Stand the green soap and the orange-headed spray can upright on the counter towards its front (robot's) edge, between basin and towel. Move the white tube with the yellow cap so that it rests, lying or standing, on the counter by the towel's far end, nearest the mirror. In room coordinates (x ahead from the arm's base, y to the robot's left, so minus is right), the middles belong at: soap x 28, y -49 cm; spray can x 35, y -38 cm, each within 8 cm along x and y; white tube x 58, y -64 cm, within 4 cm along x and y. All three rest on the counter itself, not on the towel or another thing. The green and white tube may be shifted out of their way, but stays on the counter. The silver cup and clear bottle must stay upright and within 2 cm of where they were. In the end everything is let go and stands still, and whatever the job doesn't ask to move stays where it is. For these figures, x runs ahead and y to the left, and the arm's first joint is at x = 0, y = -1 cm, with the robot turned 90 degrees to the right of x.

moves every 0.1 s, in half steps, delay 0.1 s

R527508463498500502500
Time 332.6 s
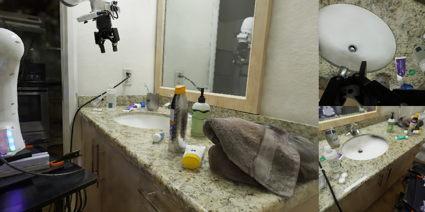C508 R440475504517598514421505561087e358403397

R553516427
R576522391497500505500
R587524371495498505500
R586524365495498505495
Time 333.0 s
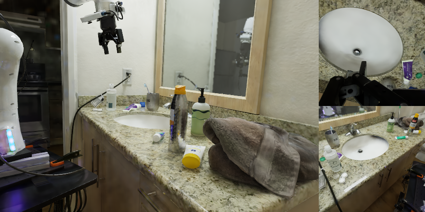C508 R448478495514598513422504562087e359403396

R580522366494498503495
R575522369494496503495
R573520369495496505500
R573520371495496505500
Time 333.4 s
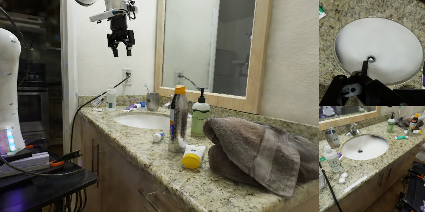C508 R462482476512599511422503562082e360403395

R577522371493496505500
R579524372493496505500
R584524376491496507500
R590522377491496505495
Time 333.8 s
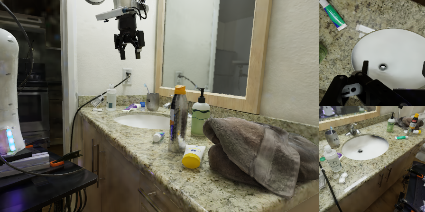C508 R473486456510599510422502562082e361403394

R596520378491498505495
R598520377491498505495
R600520377491498505500
R600520377491496507500
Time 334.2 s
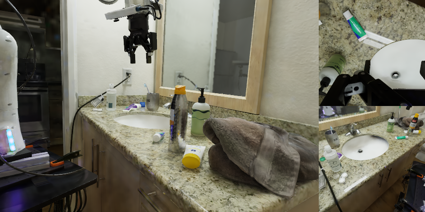C508 R485490438507599507422501562076e368402397

R601520379491496507500
R601520381493498507500
R601520383493498509500
R601520383493498509495
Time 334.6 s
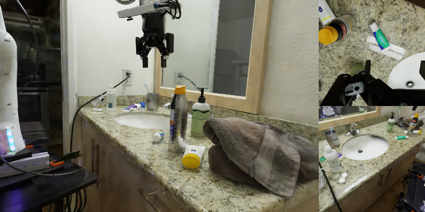C508 R498494419505600504421502562075e378401403

R601520383493498509495
R590516399493498509500
R580514413493498509500
R556506447495496507500
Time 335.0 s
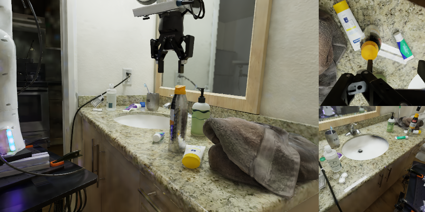C508 R510498402503600502422501562070e391403411

R536500472497496507500
R519494493
R510488500
R504486499
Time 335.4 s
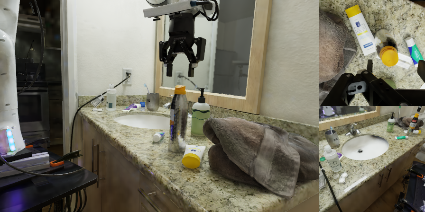C508 R516500397501600499421501561070e399406416

R502486500
R502490498
R502496498
hold
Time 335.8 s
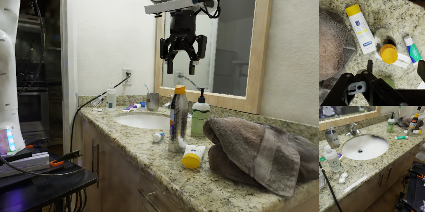C508 R516498397500600500421500561070e400406416

hold
hold
hold
hold
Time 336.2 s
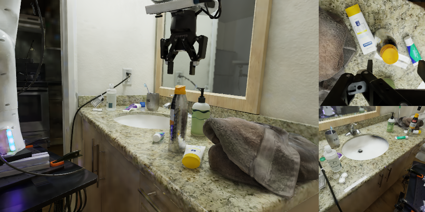C508 R516498397500600500421500561070e400406417

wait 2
R500534500
R500568498
R499584496
R503586493
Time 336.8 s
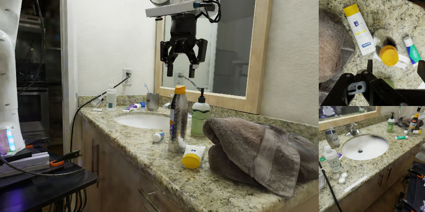C508 R516502397499600501421498561070e402407417

R503570495
R504550499499500494500
R505530503499500494500
R505516503501500494500
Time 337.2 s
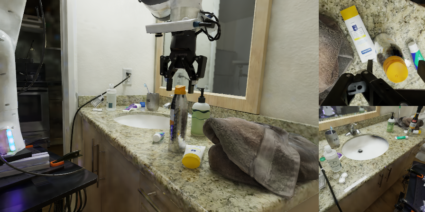C508 R516511396497600500421498561070e405409420

R503510506501500494500
R503508506501500494500
R503508506501498494460
R503508506501498494460
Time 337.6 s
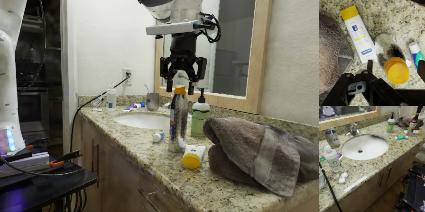C508 R516512396498600500421498561068e406409420

R501506504501500494460
R497504505501500496460
R495498505502500498460
R492494503502500500461
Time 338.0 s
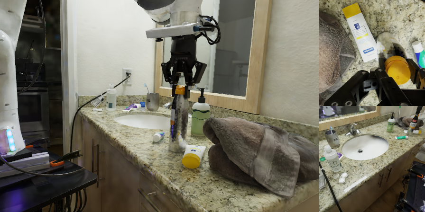C508 R517513396500600499421500561039e406409420

R492494503502500500461
R492494503502500500461
R494494503
R495494505
R495494505
R494494503
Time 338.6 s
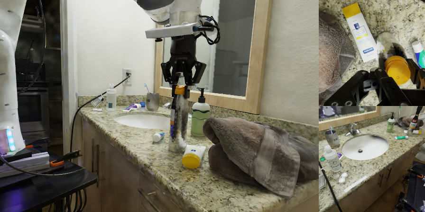C508 R517513396500600500421500561039e405409419

R492474503
R488454502
R490456502
R488466500
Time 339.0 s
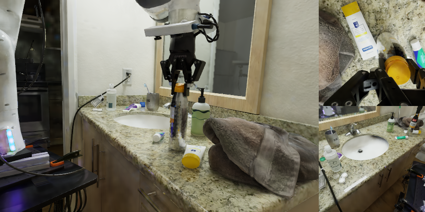C508 R517511396501600501421500561039e404408418

R488480500
R488490498495502505490
R490496498495502505490
R492496499497502505490
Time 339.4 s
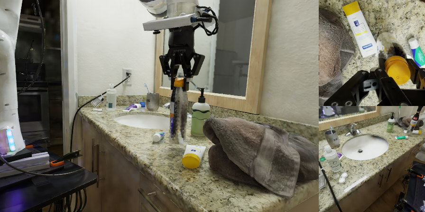C508 R516508396502600502420501560039e401407417

R496496501
R500494500
R502494498
R504494497
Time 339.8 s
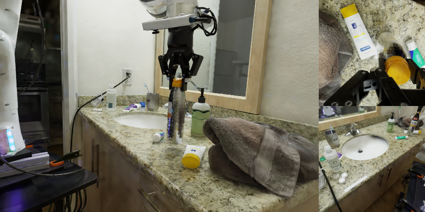C508 R515508397500600501421500561039e401407417

R504496497
R504496497
R504498497
R504500497
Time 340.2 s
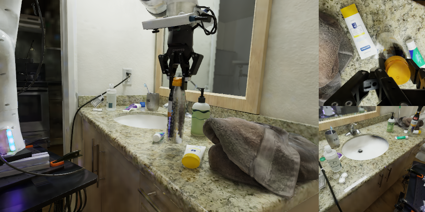C508 R515508397500600501421500561039e401407417

hold
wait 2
R486468514498508500490
R468434531498516500490
R438428560500538500490
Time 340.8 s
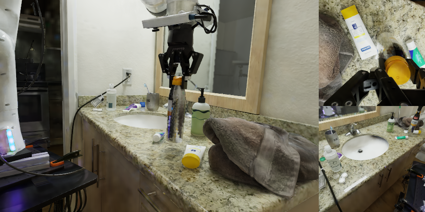C508 R514506397500600499422500563039e400406416

R412436586504554497490
R390458600505566495490
R373480609507570495490
R368496614507572495490
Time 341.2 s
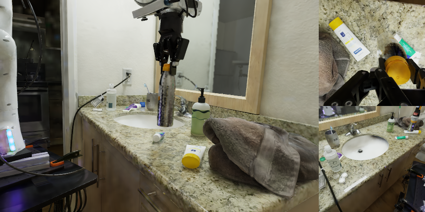C508 R505497407499600497443502582039e389403411

R366502614507572495490
R387530594505562495490
R410556573505552495490
R444574541503532493490
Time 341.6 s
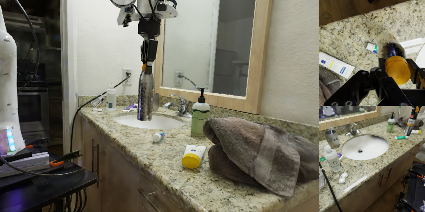C508 R489498423498600498475501597039e376401403

R471582519503518493490
R489570506503508493490
R498558502501504494490
R504542501501502494490
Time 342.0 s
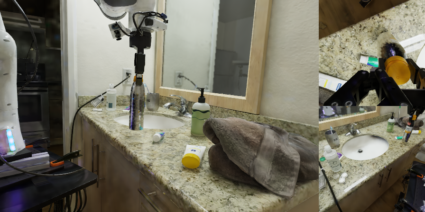C508 R483508426498600499486501599039e374401401

R505534503501500494490
R507524503501500494490
R507518503503500493490
R507514503503500493490
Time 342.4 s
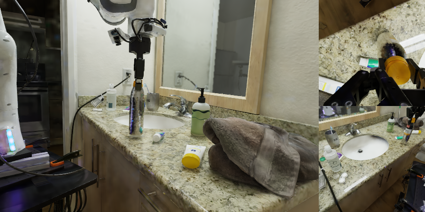C508 R483511426498600499486501599039e375401402

R505512503503500495490
R504512501
R504512501
R502510502
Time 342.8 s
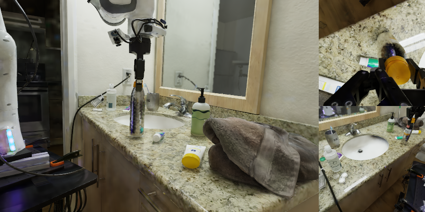C508 R483512426499600499486501599038e375401402

R501506504
R499502506
R499500506
R501498506
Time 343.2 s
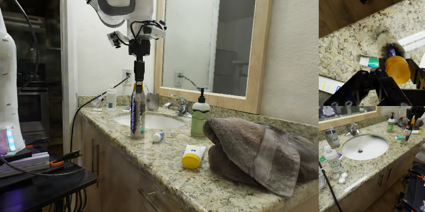C508 R483513426500600499487501599038e375401403

hold
hold
hold
hold
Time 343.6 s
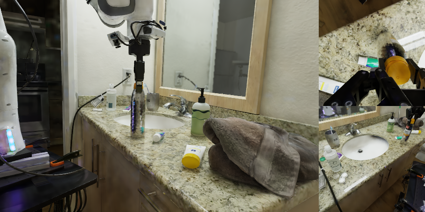C508 R483513426500600500486500599038e375401403

R500500500500500500523
R500500500500500500523
R500500500500500500523
R500500500500500500516
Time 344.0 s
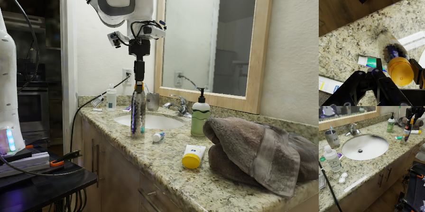C508 R483513426500600500486500599050e375401403

R500500498498500500506
hold
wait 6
R502474498
R502448498
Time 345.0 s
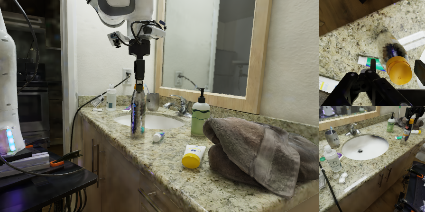C508 R483513427500600500486500599062e374401403

R531422505498508500500
R558408511500516502500
R594430520500536502500
R622464528501554504500
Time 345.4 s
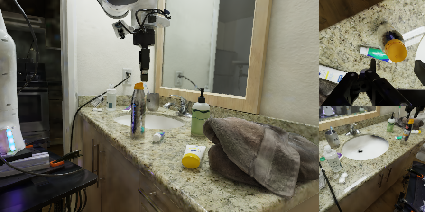C508 R489502427503600500490500599062e376401404

R643500534499566506500
R655522535495572509500
R663528533496574511500
R667524531495576509500
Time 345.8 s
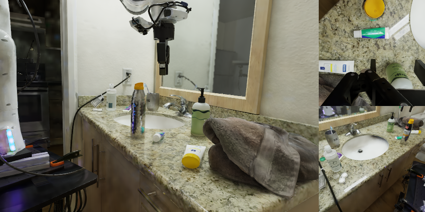C508 R507499432504600502521497598062e389403414

R666518529495574509500
R664512529497574507500
R646508526497566507500
R627506525497556505500
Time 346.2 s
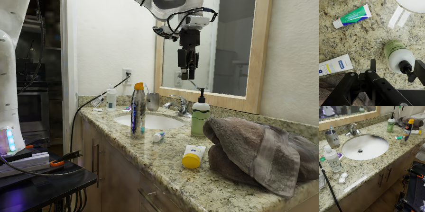C508 R530502437502600501555498584062e409412428

R586504517497538505500
R550500512497522505500
R524494508499512504500
R509490507501508504500
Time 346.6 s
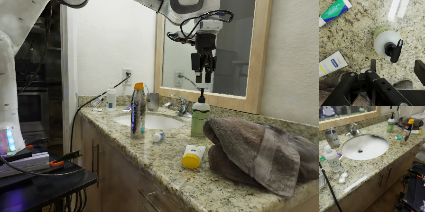C508 R542504439501600499569500573062e421422433

R503488504500506502500
R501490504
R499494504
R499498504
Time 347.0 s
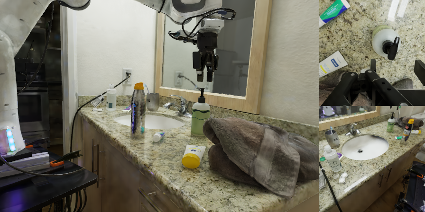C508 R543503439501600500570500571062e423423433

hold
hold
hold
hold
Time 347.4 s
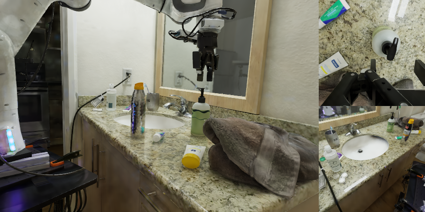C508 R543503439500600499571500571062e423424434

hold
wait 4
R494542503
R491586505
R493604505
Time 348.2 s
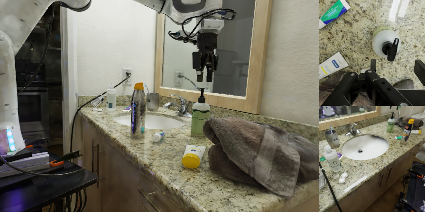C508 R543504439500600499571501570062e423424434

R495608505
R499584504
R499558504
R501530504503496495500
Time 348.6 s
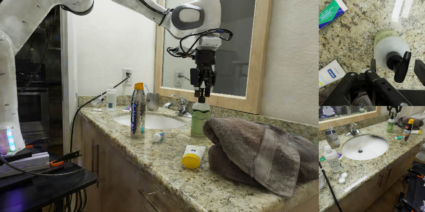C508 R542518439498600498572503570062e425426436

R501514506503496495500
R501506506503496495500
R501504506503496495500
R499504506504496497460
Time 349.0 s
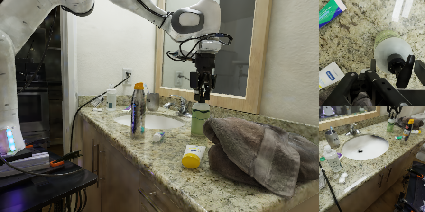C508 R542520439498600498572503569062e425427437

R499504506504496497460
R499504504504496497460
R496504503504496497460
R496500499504498499462
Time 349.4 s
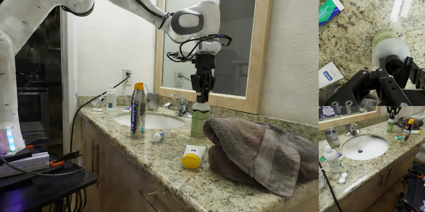C508 R542521440500600498571502570032e425427437

R494496499502498500472
R496496499502500500472
R496496501500500500472
R498496500
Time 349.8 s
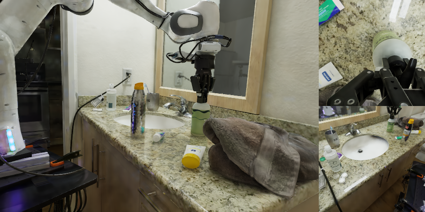C508 R542522440500600499571500571027e425426436

hold
hold
hold
R499476492
R496454486
